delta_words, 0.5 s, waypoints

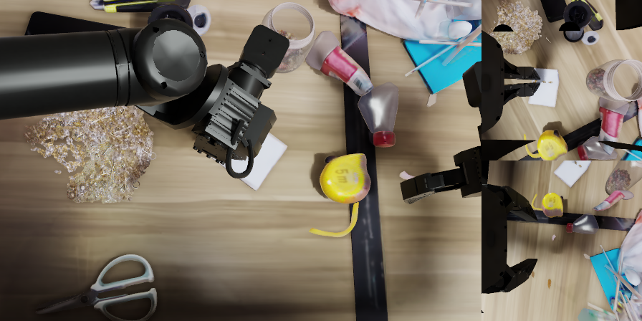R 410 791 151, 0 100 -2, 99 1 13, 100. L 99 828 221, 2 100 5, 89 0 -46, 8. Camera 861, 14 96 23, 99 -14 0

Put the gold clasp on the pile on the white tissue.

R right 0 tipaway 0 close 1 L right 2 down 12 away 1 tipaway 0 close 4
